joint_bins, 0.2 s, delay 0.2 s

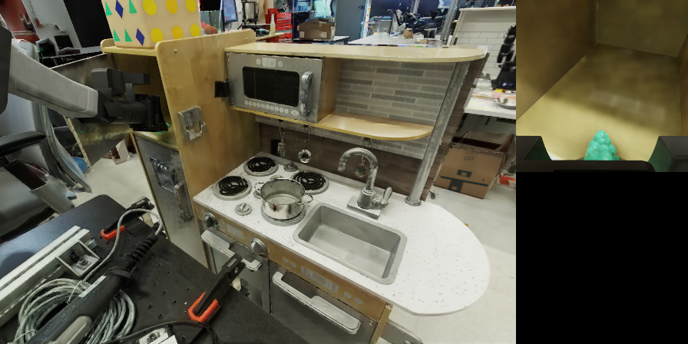R joints 37 144 107 15 12 4, 553 383 283, 84 38 -38, 42 -91 1, 35. Camera 194 -328 580, 63 55 -54, 64 -77 -4

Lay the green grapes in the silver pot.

130 110 98 139 130 129 103
